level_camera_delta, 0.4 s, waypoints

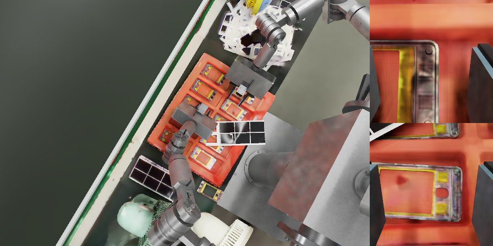R 179 1147 222, -35 77 -53, -84 0 55, 40. L 56 1199 183, 28 85 45, 83 1 -55, 39. Camera 1268, -1 99 11, 100 1 0

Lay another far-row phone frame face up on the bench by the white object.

R501502501500500500501 L501511500500501500501
